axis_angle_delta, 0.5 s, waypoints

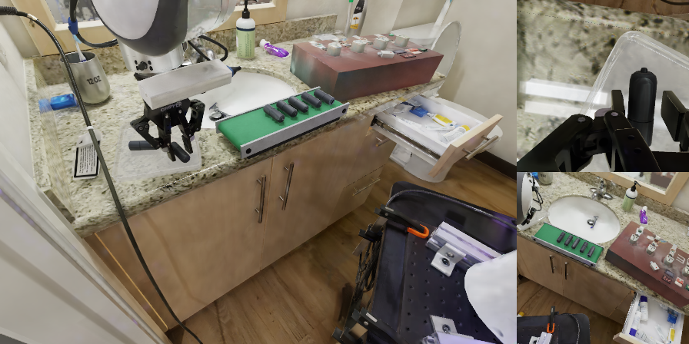R -25 622 21, -3 -8 -100, -93 36 0, 34. Camera -309 314 354, 65 30 -70, 45 -89 4

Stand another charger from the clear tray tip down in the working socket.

position: 0.0 0.0 0.3; rotation: 0.57 0.06 -0.82 0.1; gripper: 0.0
